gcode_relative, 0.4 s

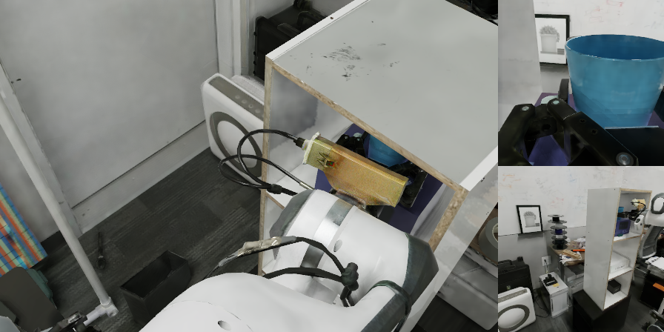R 724 -120 147, 97 25 0, 25 -97 0, 75. Camera 197 -353 745, 43 46 -78, 73 -68 0

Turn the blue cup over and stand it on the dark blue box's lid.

G91 G1 X-0.2 Y-0.2 Z-0.9 A-0.2 B0.0 C-0.4 S88.0
